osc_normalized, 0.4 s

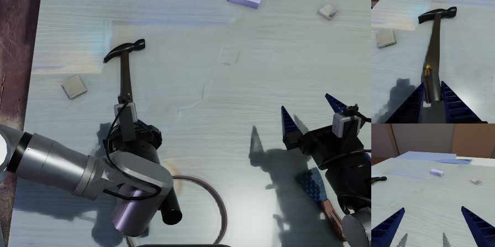R 439 -312 192, 93 27 -25, 28 -96 1, 103. L 432 74 75, 75 16 -64, 20 -98 -1, 32. Camera 146 -5 902, 33 -6 -94, -1 -100 6

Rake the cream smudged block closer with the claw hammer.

[0.000, 0.000, 0.000, 0.000, 0.000, 0.000, -1.00, 0.231, -0.619, -0.001, -0.010, -0.001, -0.189, 1.00]
